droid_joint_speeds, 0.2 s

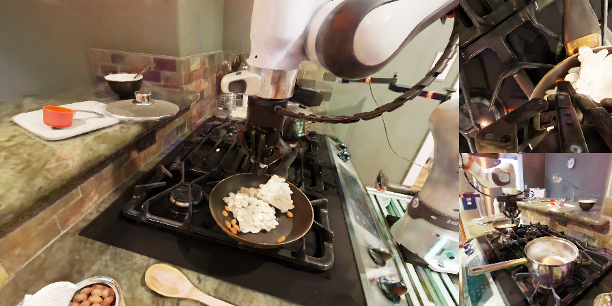R joints 17 -8 3 -134 -1 126 -39, 459 163 124, 0 -2 -100, -86 51 -1, 4. Camera 410 584 387, 24 -85 -48, -95 -30 6

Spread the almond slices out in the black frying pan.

[0.00, 0.00, 0.00, 0.00, 0.00, 0.00, 0.00, 0.95]
